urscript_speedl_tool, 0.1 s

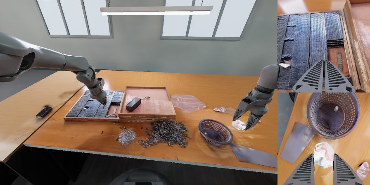R 609 522 458, 6 100 3, -30 -1 95, 62. L -265 539 677, 3 91 41, 99 3 -12, 3. Base. Camera 630, 0 54 84, 100 0 0

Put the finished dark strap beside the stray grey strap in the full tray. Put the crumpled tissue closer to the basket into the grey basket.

speedl(in_tool([0.000, 0.000, 0.000, 0.00, 0.00, 0.00]), a=5) # right
rq_move(136) # right
speedl(in_tool([-0.019, 0.125, 0.033, -0.05, -0.12, -0.18]), a=5) # left
rq_move(255) # left
set_base([0.000, 0.000, 0.00])
